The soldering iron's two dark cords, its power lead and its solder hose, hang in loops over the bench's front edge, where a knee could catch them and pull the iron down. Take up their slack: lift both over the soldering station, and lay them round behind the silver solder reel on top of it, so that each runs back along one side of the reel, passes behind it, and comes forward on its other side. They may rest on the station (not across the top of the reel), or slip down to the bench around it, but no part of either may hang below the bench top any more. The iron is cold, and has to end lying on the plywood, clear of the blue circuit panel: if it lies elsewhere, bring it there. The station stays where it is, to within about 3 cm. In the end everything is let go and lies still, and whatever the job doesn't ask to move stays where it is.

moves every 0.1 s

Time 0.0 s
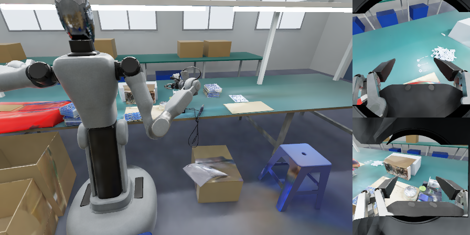C529 R483602562450528582585500552099e471621436 L253608590517559579597503477098e248566441

R509504498497504500500
R517508495493507499500
R527513491490512499500e509478473
R532515490488514498500e511472469
R534519487486514498500
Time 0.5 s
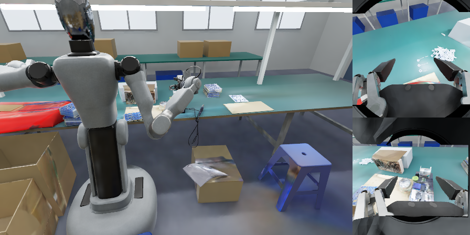C529 R495608559466541584593506535099e474612426 L253608590517559579597503477098e248566441

R533515489487514498500
R534515489487515498500e528433455
R533518487486514498500e534414454
R532523485484514498500
R532522486484514498500
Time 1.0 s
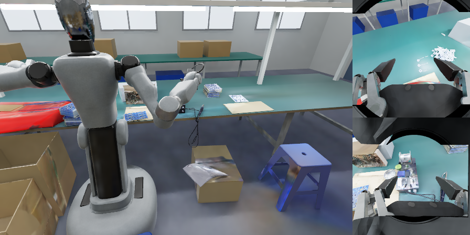C529 R513615554490560579599509506099e486582412 L253608590517559579597503477098e248566441

R532519487485513498500e528425493
R534519487486514498500
R535519487486514498500
R534518487486514498500e525439517
R531515489487512498500e522446520
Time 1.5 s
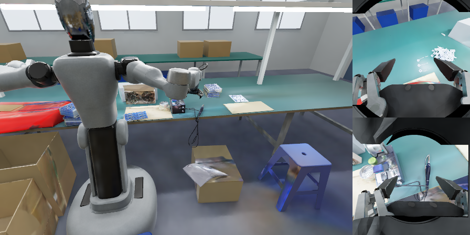C529 R530624549509577563598505479099e498552414 L253608590517559579597503477098e248566441

R527513489489510498500
R520509493492508499500
R513506496495506499500e509476513
R507503498498502499500e505482508
R503501498
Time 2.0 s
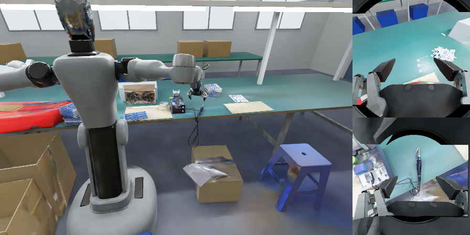C529 R537628546516583553595501469099e504540420 L253608590517559579597503477098e248566441

hold
hold
hold
R505509505500500500489
R509518510500500500489
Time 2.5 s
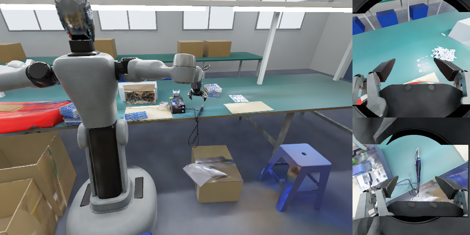C529 R539630547517583554595501469093e505540422 L253608590517559579597503477098e248566441

R513530516499500501474
R518536519499500500480
R518534517500500500475
R515530514500500500485
R511522510499500500485
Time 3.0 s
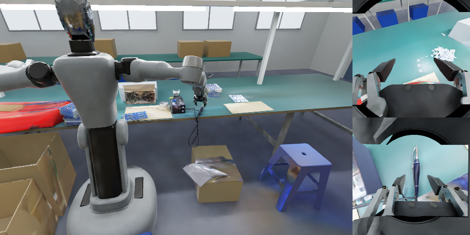C529 R546645556516583553595501470059e514545434 L253608590517559579597503477098e248566441

R507516507499500500492
R505507504500500500495
R502503501
hold
hold
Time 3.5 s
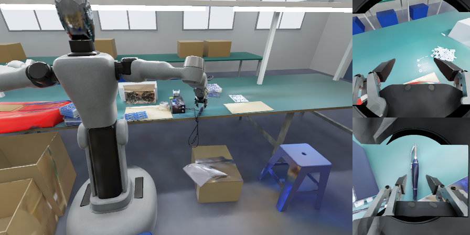C529 R548647557516583553595501470053e516546437 L253608590517559579597503477098e248566441

hold
R500506504
R501512508
R502514508500500500493
R502511506500501500493
R502509504500501500495
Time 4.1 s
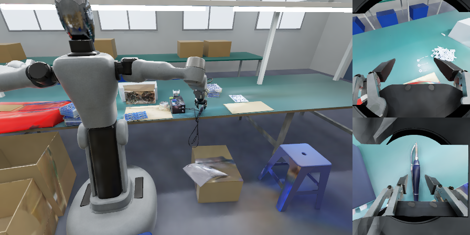C529 R548652560516583553595501470047e517547441 L253608590517559579597503477098e248566441

R501505503
R501505502
R501504503
R500505503e501506502
R501505502e501506502
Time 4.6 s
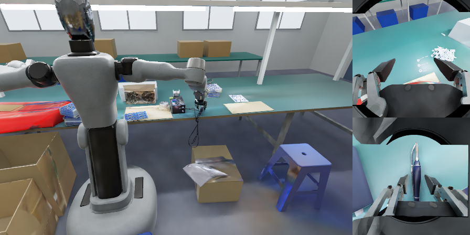C529 R549654562516583554595501470046e518548443 L253608590517559579597503477098e248566441

R501505502
R501505503
R500503502
R500501500500500501460
R501500500500500501460
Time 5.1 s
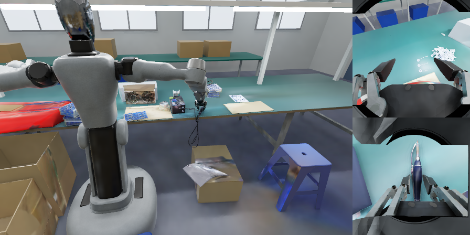C529 R549656563516583554595501470029e519549444 L253608590517559579597503477098e248566441

R501500500500500500466
R500501499499500500479
R500501499499500500479
R500501499499500500479
hold
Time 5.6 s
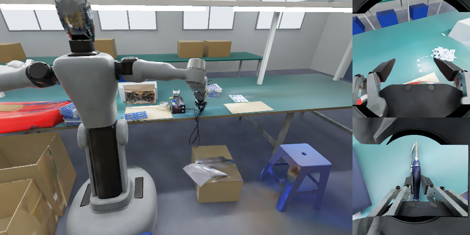C529 R549656563516583553595501470023e519549445 L253608590517559579597503477098e248566441

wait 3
R501498506501500500490
R503496513
R506492524502499499490
R508487531504498499490
R508483536505499499490
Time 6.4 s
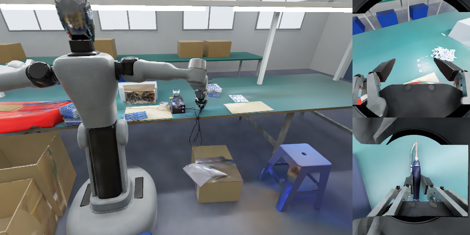C529 R551654571515582555596501471023e521550450 L253608590517559579597503477098e248566441

R507481538505499498490
R501479545506498498490
R499478548507497498490
R496475553508497498490
R495475554508497499490
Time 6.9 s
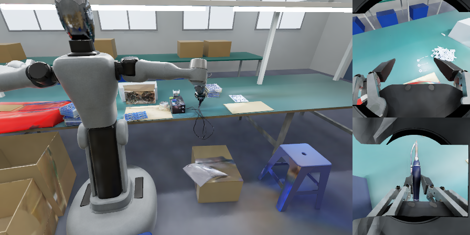C529 R550646592515577562597501476023e524552462 L253608590517559579597503477098e248566441

R493474556508497499490
R494474554508497498490
R494474554509497498490
R494474554508497498490
R493475552507497498490
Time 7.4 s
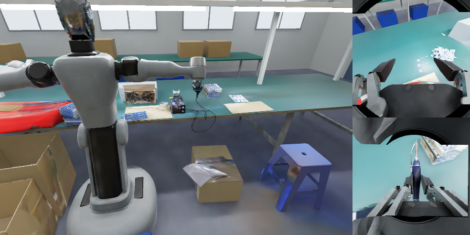C529 R546636618513569571598500481023e525552479 L253608590517559579597503477098e248566441

R491474552508497499490
R488472550508497499490
R485472548507497499490
R480470546507497499490
R478468545507498499490
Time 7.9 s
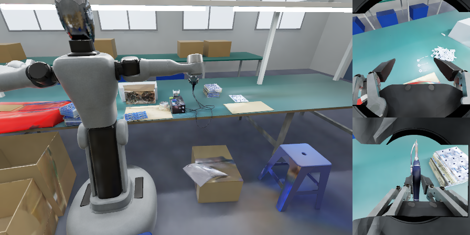C529 R537625641510561579599500487023e523551495 L253608590517559579597503477098e248566441

R476468545507498500490
R475467545507497500490
R476467544507497499490
R477467544507498499490
R476468544506498500490
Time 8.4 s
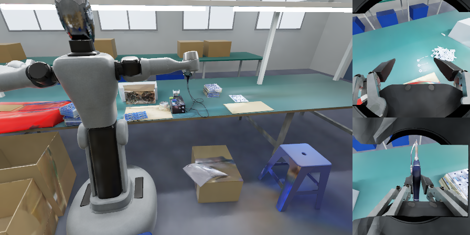C529 R524612662507553584600500491023e519549510 L253608590517559579597503477098e248566441

R477468544506498500490
R477467543507498500490
R477467543507498500490
R477468543507498500490
R477468543507498500490
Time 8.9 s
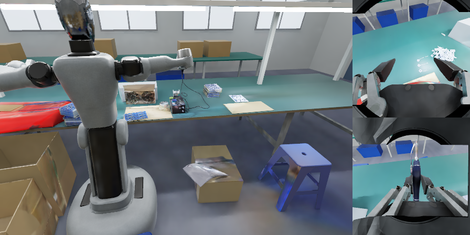C529 R511599683504545589600500496023e510548525 L253608590517559579597503477098e248566441

R481472537506498500490
R484475532505498500490
R491481523504499500490
R494485517503500500490
R499490509
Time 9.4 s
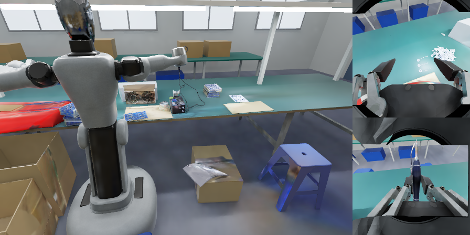C529 R504591695502541591600500498023e503547535 L253608590517559579597503477098e248566441

R500493504
R501494501
R500495501
R499495501
R500495501
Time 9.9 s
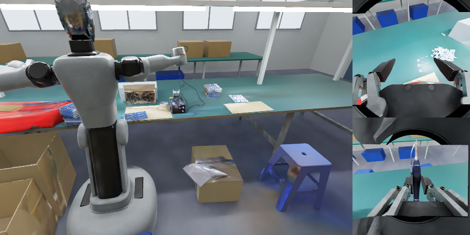C529 R504591696502540592600500498023e502547536 L253608590517559579597503477098e248566441

R500497500
R500497500
hold
hold
hold
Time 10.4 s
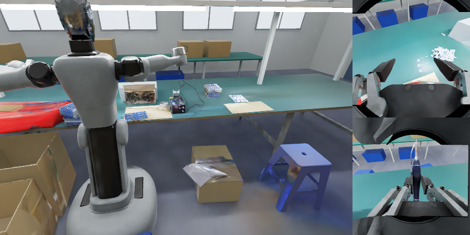C529 R504590696501540592600500498023e503547535 L253608590517559579597503477098e248566441

hold
R491506495499496499490
R481512490498492499490
R471521483497488499490
R465525480496486499490
R462529478495485499490
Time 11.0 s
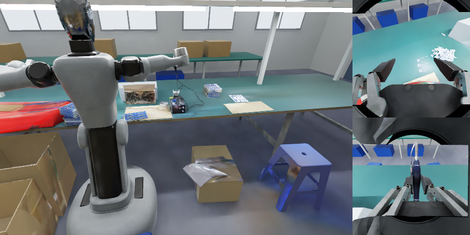C529 R492597689486543589599500516023e506547532 L253608590517559579597503477098e248566441

R461529477495484499490
R462529477495484499490
R464528477495485498490
R466526475495485498490
R467523472495485499490
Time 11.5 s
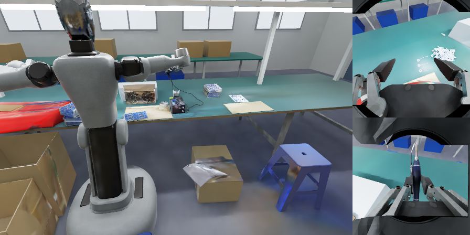C529 R472609677463550578590500543023e508548529 L253608590517559579597503477098e248566441

R471519467496487499490
R472515464497488498490
R473510460497488497490
R473506457496488498490
R475504455496489498490
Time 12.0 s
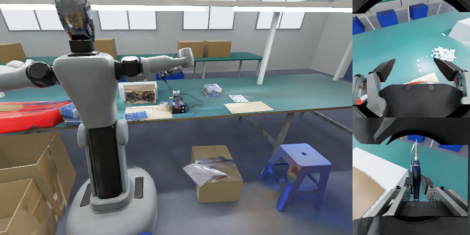C529 R460614657450556565579500561023e513547521 L253608590517559579597503477098e248566441

R476505454497489498490
R476505454497488498490
R478506454496488498490
R482505455496491497490
R485505455497493497490
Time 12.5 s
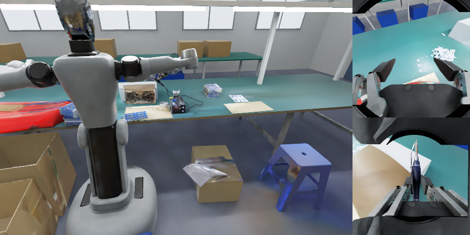C529 R450616635442562553567500574023e519547510 L253608590517559579597503477098e248566441

R488506455497494497490
R492508455497495497490
R495508456497496497490
R495508456497497497490
R495507456497497497490
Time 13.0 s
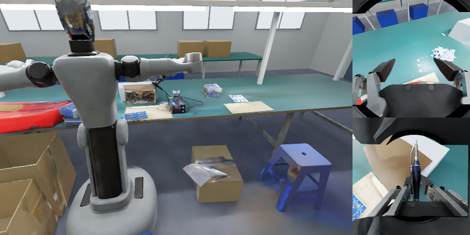C529 R449620613443568546562500578023e523550495 L253608590517559579597503477098e248566441

R496507456497497497490
R496507458497496497490
R496507459497496497490
R496509462497497498490
R495510464497498498490
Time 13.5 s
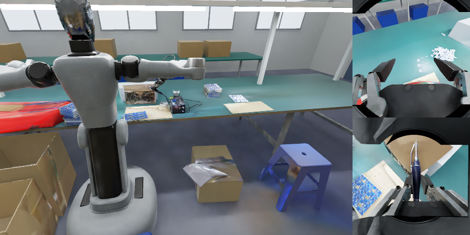C529 R448624593444573539558501581023e525554481 L253608590517559579597503477098e248566441

R496514467497499497490
R495515468497499497490
R495517471497500497490
R495518472497500497490
R496521472497499497490
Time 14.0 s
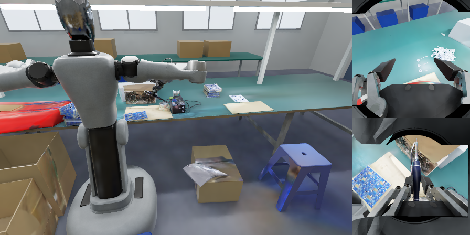C529 R446631580448577537558500582023e525556472 L253608590517559579597503477098e248566441

R496521472497499497490
R496520472497500497490
R496519472497500497490
R496517475497500498490
R496516477497500498490e500491494
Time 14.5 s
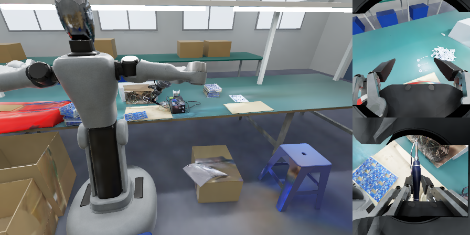C529 R445639568452581534558500581023e524556465 L253608590517559579597503477098e248566441

R497512483498499498490e500490498
R498508487
R500504494
R500503496
R500503497
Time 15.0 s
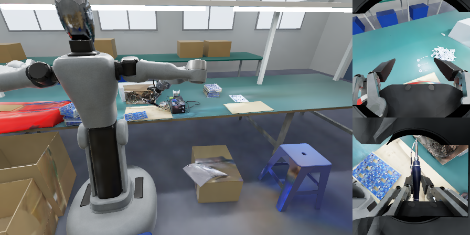C529 R445641565453582533557500582023e524554464 L253608590517559579597503477098e248566441

R500503497
R500503497
R500503497
R500502498
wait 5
R500507500498500499490
R500513499497500497490
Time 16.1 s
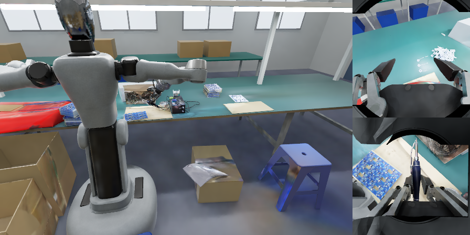C529 R445644564454583531557501582023e525553466 L253608590517559579597503477098e248566441

R501516499497501497490
R501516499498501498490
R501511499
R500509499499500499490
R500509500498500498490
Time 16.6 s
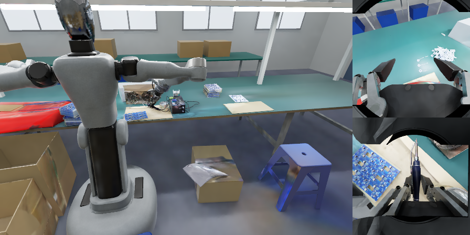C529 R445650564457586529558501582023e525553471 L253608590517559579597503477098e248566441

R500510499e501495513
R500506500
R501505501499500499490
R500504502
R500505501
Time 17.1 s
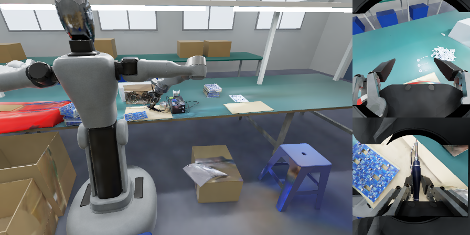C529 R445653564459587528558501582023e525551475 L253608590517559579597503477098e248566441

R501505500499500499490
R501505500
R500505501
R500504500
hold
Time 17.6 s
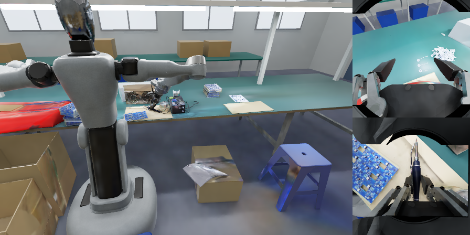C529 R445655564460587527557501582023e525551477 L253608590517559579597503477098e248566441

hold
hold
hold
R500500500500500499519
R500500500500500499519
R500500500500500500516
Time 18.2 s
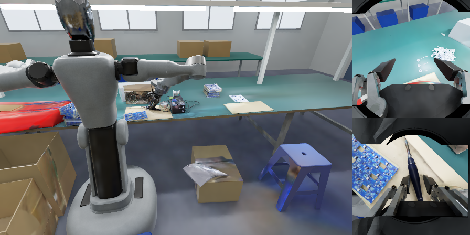C529 R445655564460588527557501582038e525551477 L253608590517559579597503477098e248566441

R500499501500500500505
hold
hold
hold
R502491500501501501500
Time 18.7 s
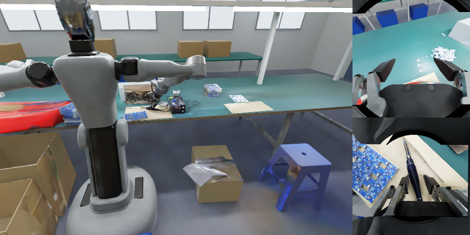C529 R445655563460588527558501582040e525551476 L253608590517559579597503477098e248566441

R503483498
R505474497502501502500
R506468497503501503500
R508466497504502503500
R508466497504502503500
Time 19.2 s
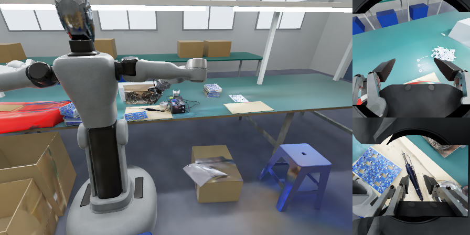C529 R448641561457585531560501580040e524552462 L253608590517559579597503477098e248566441

R513465498503504503513
R519464501502507502513
R525462505502510501525e492494472
R529460507502512501518e492484476
R533462507502513500526
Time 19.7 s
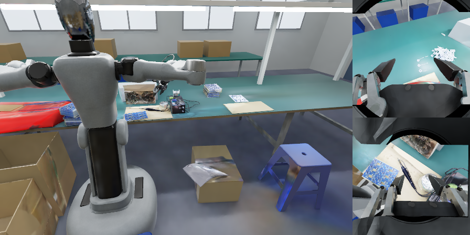C529 R459622563459582540572502570069e520549448 L253608590517559579597503477098e248566441

R534462507502513500518
R531467505501511500522
R528472505501510499514
R520481504500507499513
R514487502500505499507
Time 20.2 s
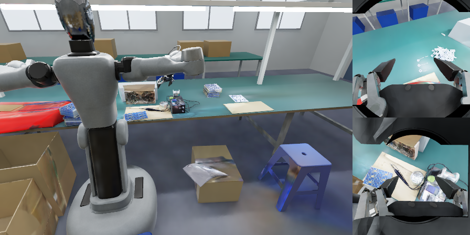C529 R471608566466581548582501557096e516536441 L253608590517559579597503477098e248566441

R507494500
R503498499
hold
hold
hold
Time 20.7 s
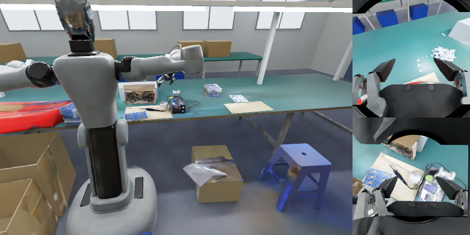C529 R472607566467581548583501555098e516534440 L253608590517559579597503477098e248566441

hold
hold
hold
hold
hold
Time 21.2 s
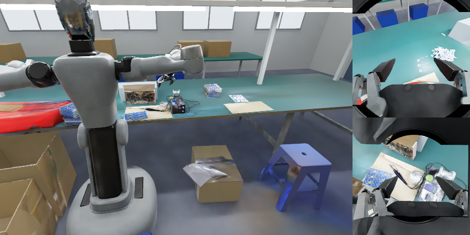C529 R472607566467581548583501555098e516534440 L253608590517559579597503477098e248566441

hold
hold
hold
hold
hold
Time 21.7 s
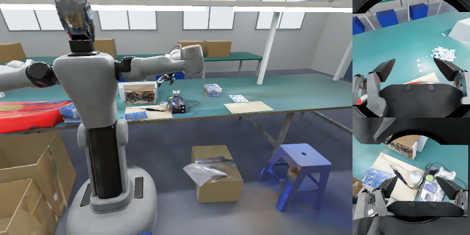C529 R472607566467581548583501555098e516534440 L253608590517559579597503477098e248566441

done
